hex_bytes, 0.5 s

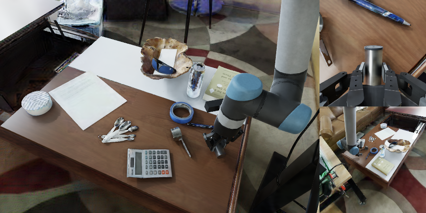R 218 648 376, 0 100 0, 97 0 24, 30. Camera 691, 2 76 65, 100 -3 0

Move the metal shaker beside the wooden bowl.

7FF8046CE800800800FF1
